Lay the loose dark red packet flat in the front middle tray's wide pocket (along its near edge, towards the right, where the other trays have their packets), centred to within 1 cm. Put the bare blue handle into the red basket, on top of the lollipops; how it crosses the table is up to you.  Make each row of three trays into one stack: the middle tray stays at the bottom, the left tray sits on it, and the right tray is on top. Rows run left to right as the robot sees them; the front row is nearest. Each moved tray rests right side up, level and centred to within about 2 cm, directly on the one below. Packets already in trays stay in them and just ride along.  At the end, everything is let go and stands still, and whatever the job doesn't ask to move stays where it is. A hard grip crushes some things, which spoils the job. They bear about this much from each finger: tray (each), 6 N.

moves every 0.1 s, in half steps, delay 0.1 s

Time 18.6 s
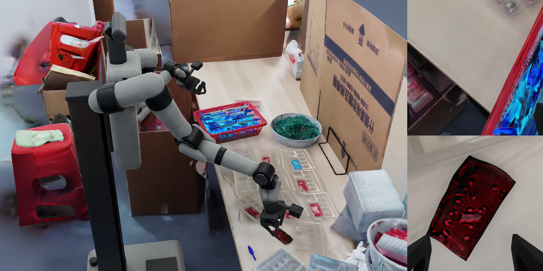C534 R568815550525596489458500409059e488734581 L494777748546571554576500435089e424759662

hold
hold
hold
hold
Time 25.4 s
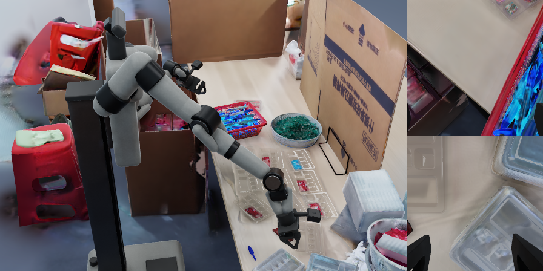C534 R577799513537592491485496401059e500702550 L495777748546571554576500435089e424755661

R476488316485512481500e457560441
R471474319481506481500e449562439
R467462333480500483500e442556442
R468452353478494484500e435554439
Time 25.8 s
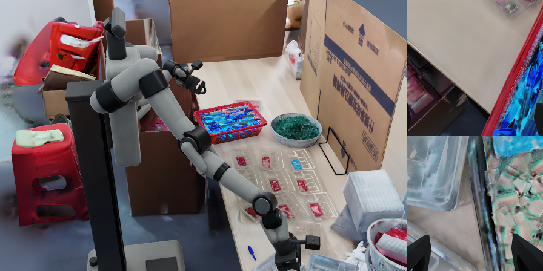C534 R572795478548585479479487403059e490713540 L495777748546571554576500435089e424755661

R474440379478486486500e427552438
R476436407478478488500e424544444
R481440438479472491500e421538447
R489450480481464495500e423528452
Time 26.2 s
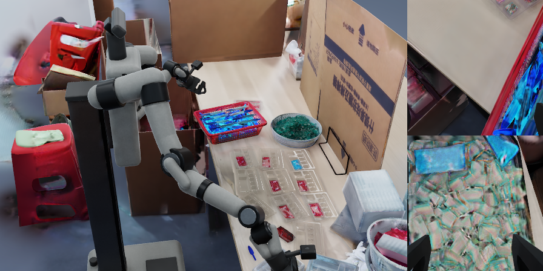C534 R569782460559577474491474404059e477722529 L495777748546571554576500435089e424755661

R495460519484456500500e424520454
R495474556489452504500e424514458
R491492584493448509500e429506461
R483510611496446514500e432500465
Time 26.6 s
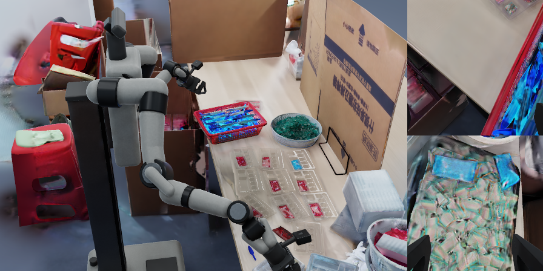C534 R569776469563576487523466409059e462726520 L495777748546571554576500435089e424755661

R472528631500446516500e436496468
R458540643503446519500e442492471
R444548651507446521500e449488474
R432550651509450524500e455484477
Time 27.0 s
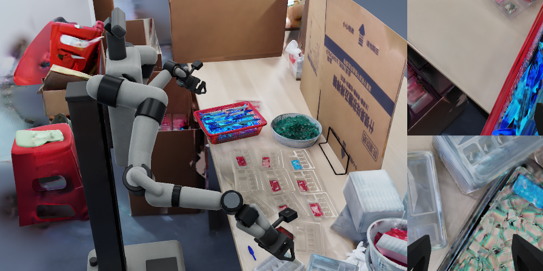C534 R561782498554584511559472424059e451726515 L495777748546571554576500435089e424755661

R425548646510454524500e463484480
R419544635511458522500e468484483
R417540619511464520500e474486486
R421534603511468518500e479486489
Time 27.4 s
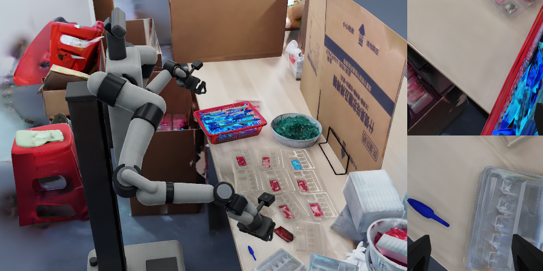C534 R546792525534589530582488444059e444723511 L495777748546571554576500435089e424755661

R433524583512474516500e485488492
R452512561508482511500e491490495
R472504536505490507500e496494497
R489500517502494502500e498496498
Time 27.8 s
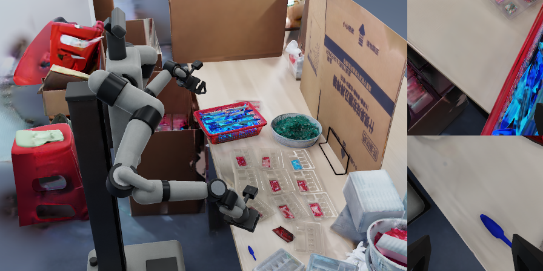C534 R536796538521590538589498455059e441722510 L495777748546571554576500435089e424755661

R499498504
R502496502
R502494502
R502494502
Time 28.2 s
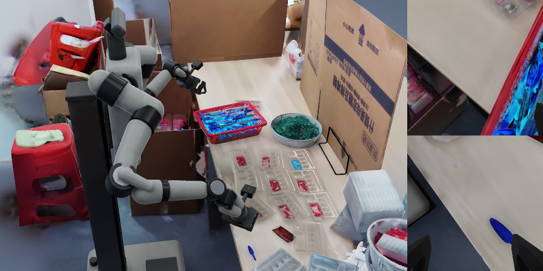C534 R535796539520590539590499456059e442722510 L495777748546571554576500435089e424755661

R504494501
R502496500
R502496500
R502496500
R502496500
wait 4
B506499500
B511499500
B515499500
B518499500
B519500500
B520500500
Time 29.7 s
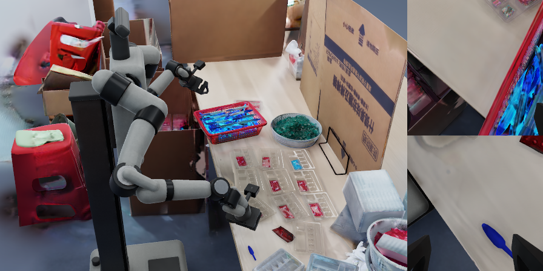C534 R539796539521590539590499456059e445722510 L499777749546571554576501435089e428755662

B520500500
B520500500
B520500500
B519500500
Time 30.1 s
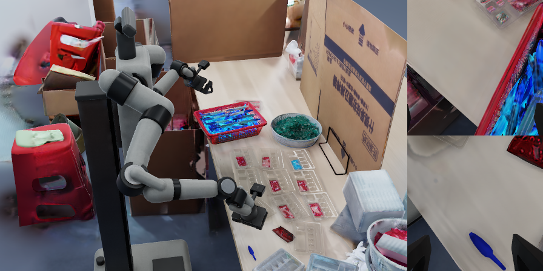C534 R544796540521590539590499456059e450722511 L504777749546571554576501435089e433755663

B519500500
B519500500
B519500500
B519500500
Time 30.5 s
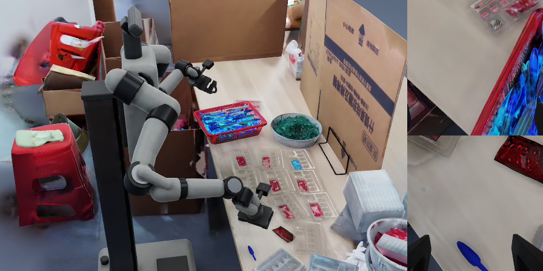C534 R549796541521590539590499456059e455722512 L509777750546571554576501435089e438755663

B520500500
B520500500
B520500500
B520500500
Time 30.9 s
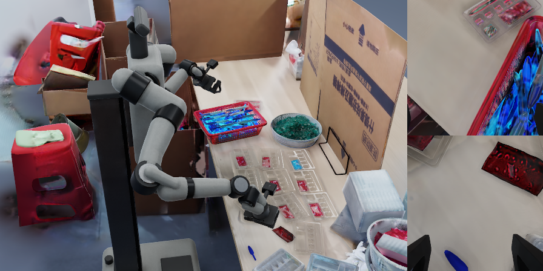C534 R555796542521590539590499456059e460722513 L514777751546571554576501435089e443755664

B519500500
B519500500
B519500500
B519500500
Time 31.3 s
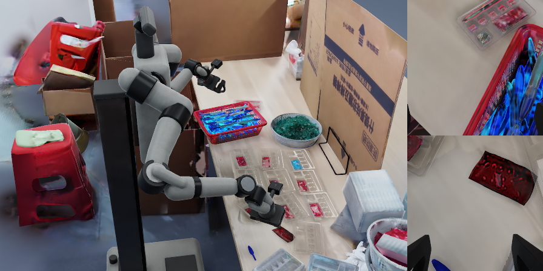C534 R560796543521590539590499456059e466722513 L519777752546571554576501435089e448755665

B519500500
B520500500
B520500500
B520500500
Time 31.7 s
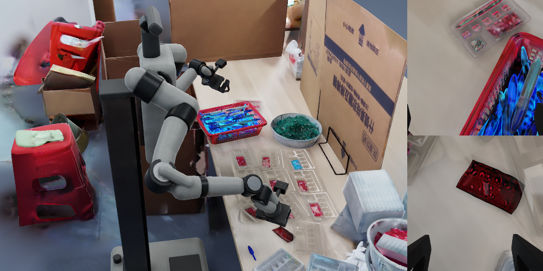C534 R565796543521590539590499456059e471722514 L524777753546571554576501435089e453755666

B520500500
B519500500
B519500500
B519500500
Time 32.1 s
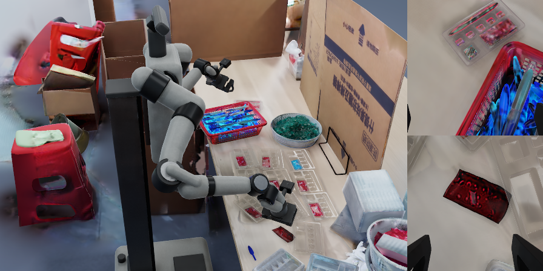C534 R570796544521590539590499456059e476722515 L529777753546571554576501435089e458755666

B519500500
B519500500
B515500500
B510500500
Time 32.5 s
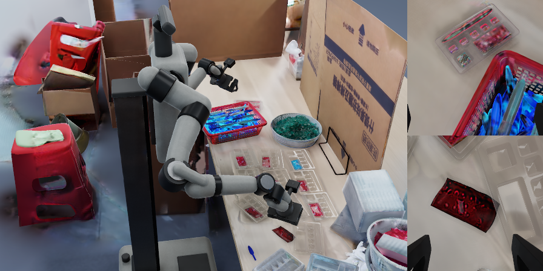C534 R575796545521590539590499456059e480722516 L534777754546571554576501435089e462755667

hold
hold
hold
hold
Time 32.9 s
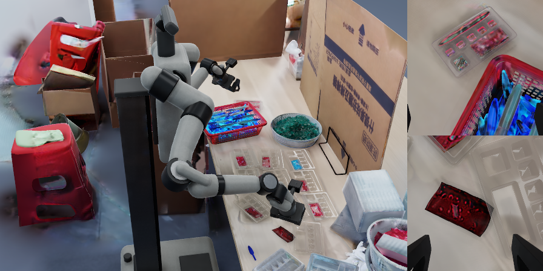C534 R576796545521590539590499456059e482722516 L535777754546571554576501435089e464755667

hold
R500502500500494500488
R500504500498486502488
R496512499493476505493
R501514492489470504500
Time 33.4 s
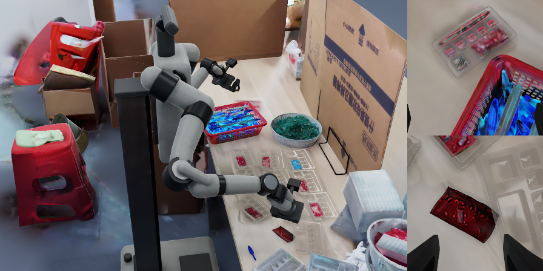C534 R575797547516590541594500465047e484720516 L535777754546571554576501435089e464755667

R507510493490466502500
R507508493488464500500
R507508493488464500500
R505510495490464500500
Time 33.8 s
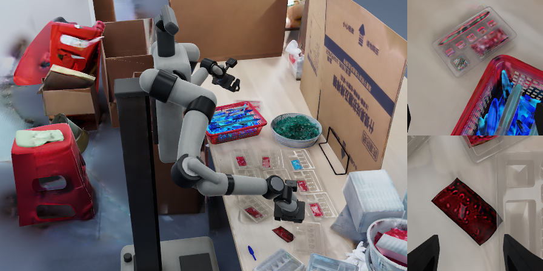C534 R575800548504593537600499490047e491717515 L535777754546571554576501435089e464755667

R507510495490466500500
R506512499490466498500
R506512501490466498500
R504514499490466498500
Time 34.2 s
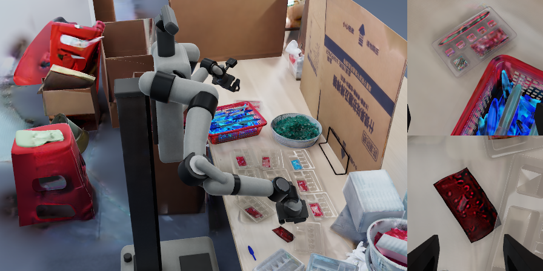C534 R576803547497595530599498516047e495717517 L535777754546571554576501435089e464755667

R504514501490466498500
R504514501490466498500
R504514503492464497500
R504514503492464497500
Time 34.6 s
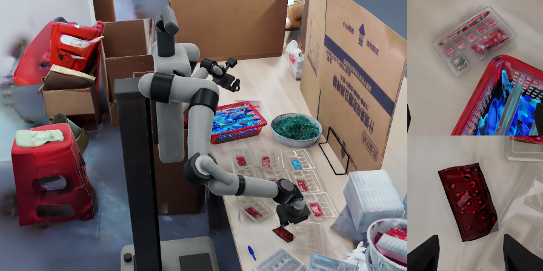C534 R576805548492597523591498540047e499719520 L535777754546571554576501435089e464755667

R504516501490466497500
R504516503492468497500
R501518504496482499500
R500518502498494500500
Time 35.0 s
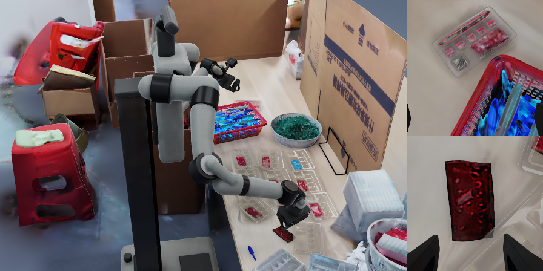C534 R577808548491598516581498558047e503721523 L535777754546571554576501435089e464755667

R497520504
R495520503498498500500
R497518504
R499518504500496500500
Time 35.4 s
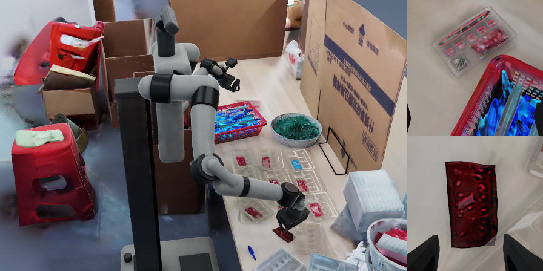C534 R576811548490598515581499559047e503722524 L535777754546571554576501435089e464755667

R498516502
R499508504
hold
hold
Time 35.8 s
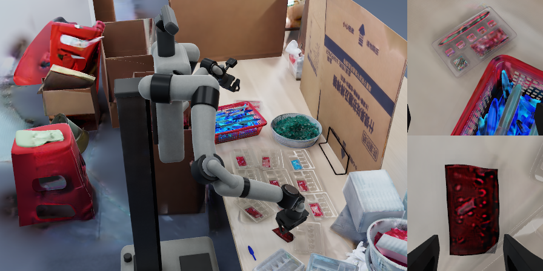C534 R576813548490598515580499560047e504724525 L535777754546571554576501435089e464755667

hold
R497510510
R491520519
R489528519
R494528511
R493530503
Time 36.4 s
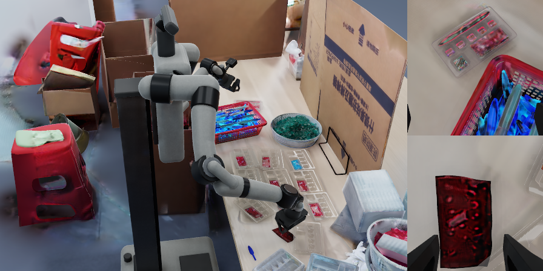C534 R576816551491598515579498561047e504725527 L535777754546571554576501435089e464755667

R493526503
R495518505
R495512505
R496508501
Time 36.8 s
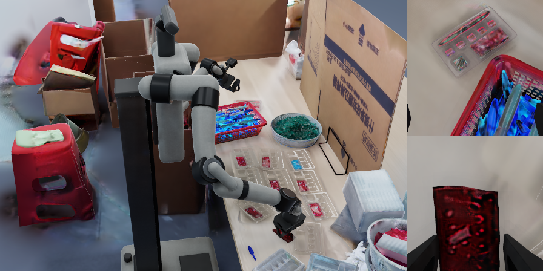C534 R575821552490598515580499560047e504727529 L535777754546571554576501435089e464755667

R496506499
R496504499500500500478
R498502502500500500478
R498502500500500500488
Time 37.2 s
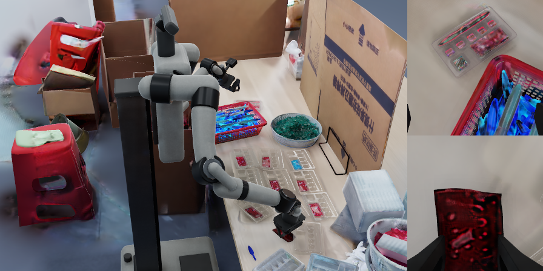C534 R574821552490598515580499560030e504728529 L535777754546571554576501435089e464755667

R498502500500500500495
R498502502500500500495
R498500500500500500495
R485492504500500500505
R471484506
R467456505
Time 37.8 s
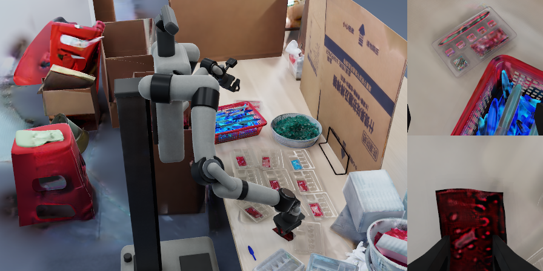C534 R573820554491598516579497561030e502726527 L535777754546571554576501435089e464755667

R470436497498504502500
R473446520496510501500
R472468540496514501500
R465482559499514504500
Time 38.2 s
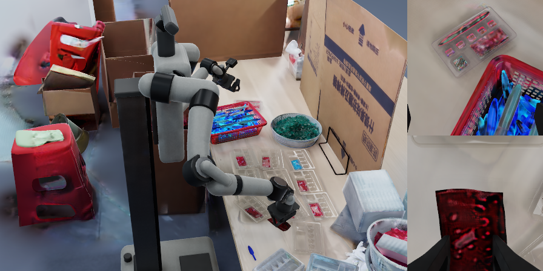C534 R569810558494599515583497556030e497721520 L535777754546571554576501435089e464755667

R458494564501516506500
R464496563499516504500
R465498568500516502500
R474498549500512502500
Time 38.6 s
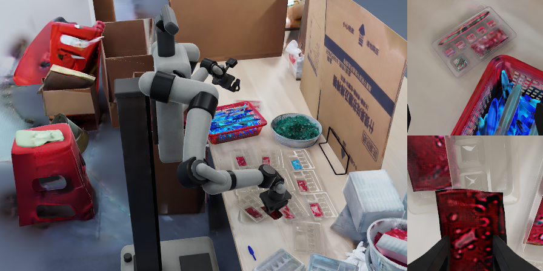C534 R563809571495599516588497546030e493724521 L535777754546571554576501435089e464755667

R474498553501512504500
R477496557500516502500
R470494578502516502500
R475496555502510502500
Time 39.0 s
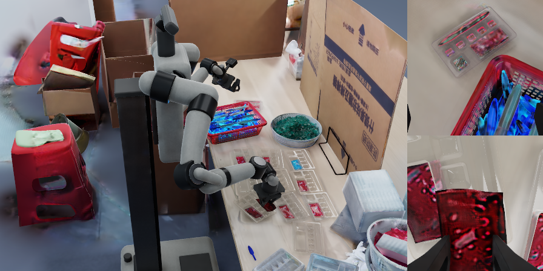C534 R558809583495599516593498538030e490729524 L535777754546571554576501435089e464755667

R478494549502512502500
R477492555500516502500
R468492578502516502500
R477494557502512502500
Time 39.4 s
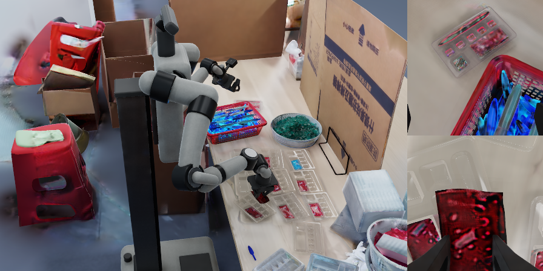C534 R553809594497599517596498529030e488735529 L535777754546571554576501435089e464755667

R482494550502512502500
R481492556500516502500
R470492576502518502500e508524540
R481490556504512501500e510512526
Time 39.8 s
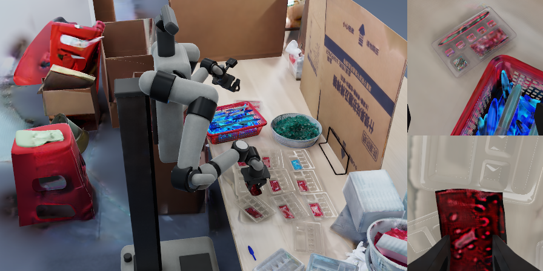C534 R547809606496598518598500520030e488740536 L535777754546571554576501435089e464755667

R493490543500512498500
R496496538498516498500
R480498554502512502500
R486498540502510502500
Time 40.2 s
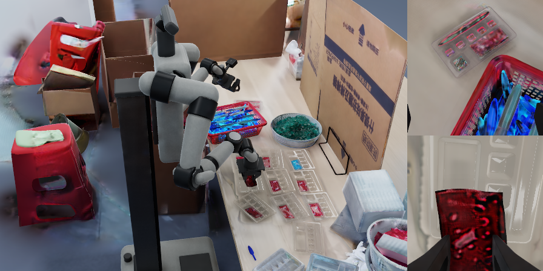C534 R546808616500598518599497512029e489743542 L535777754546571554576501435089e464755667

R488500528499510504500
R492498515500506502500e513500510
R493506509e512498504
R502510502500504500500
